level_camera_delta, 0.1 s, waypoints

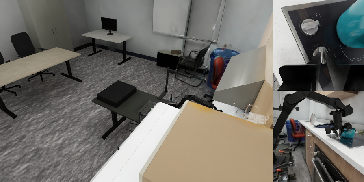R 818 1251 1280, 44 90 -1, 53 -27 -80, 9. Camera 1473, 0 55 84, 100 0 0

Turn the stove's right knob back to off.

R500500500502538499491
